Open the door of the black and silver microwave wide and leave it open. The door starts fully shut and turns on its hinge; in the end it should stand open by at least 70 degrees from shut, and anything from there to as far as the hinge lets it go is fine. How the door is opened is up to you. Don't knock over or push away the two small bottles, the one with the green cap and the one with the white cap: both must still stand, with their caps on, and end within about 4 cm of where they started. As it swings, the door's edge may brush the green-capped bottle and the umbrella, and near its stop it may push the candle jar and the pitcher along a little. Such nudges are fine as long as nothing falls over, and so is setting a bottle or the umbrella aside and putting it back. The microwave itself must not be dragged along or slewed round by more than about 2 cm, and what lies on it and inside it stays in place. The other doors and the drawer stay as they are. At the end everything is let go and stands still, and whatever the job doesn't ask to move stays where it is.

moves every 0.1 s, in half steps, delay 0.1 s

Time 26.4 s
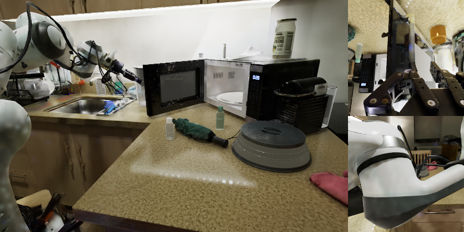C519 R450540532581557511486501599031e391493405

R492496475501508502500
R491496477500506500500
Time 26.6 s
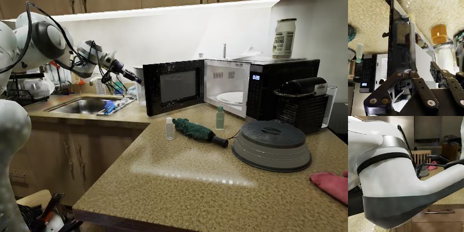C519 R450540532582557510488501599031e391492405

R490498483
R493500488
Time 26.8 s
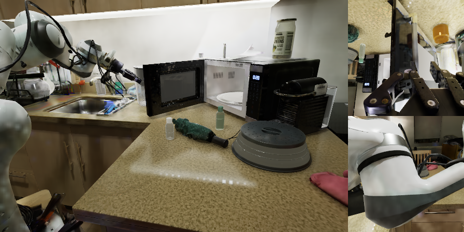C519 R450540530582557509489500599031e390491405

R497502495
hold
